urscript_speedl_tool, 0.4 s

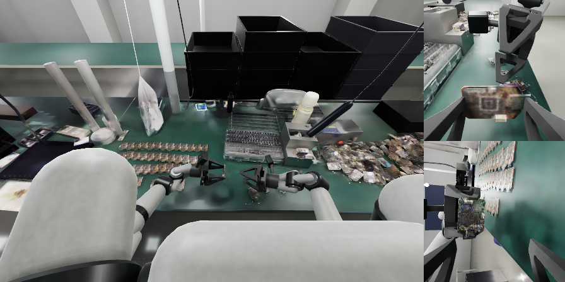R 135 588 359, -90 27 35, 31 95 7, 69. L 43 579 374, 99 12 0, 0 0 -100, 54. Base. Camera 694, 0 72 69, 100 0 0

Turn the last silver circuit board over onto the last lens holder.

speedl(in_tool([0.008, -0.044, 0.055, 0.54, 0.15, 0.36]), a=5) # right
rq_move(57) # right
speedl(in_tool([0.012, 0.002, 0.040, 0.01, 0.27, -0.04]), a=5) # left
rq_move(131) # left
set_base([0.000, 0.000, -0.002])
